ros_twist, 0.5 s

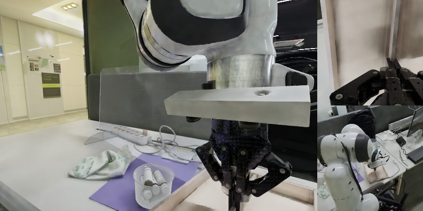R 332 -347 143, -6 -7 -100, 27 96 -8, 5. Camera 83 -337 327, 88 45 -14, 46 -89 1

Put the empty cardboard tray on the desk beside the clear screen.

twist: {linear: {x: 0.018, y: 0.276, z: 0.002}, angular: {x: 0.03, y: 0.00, z: 0.13}}
gripper: {position: 0.000}
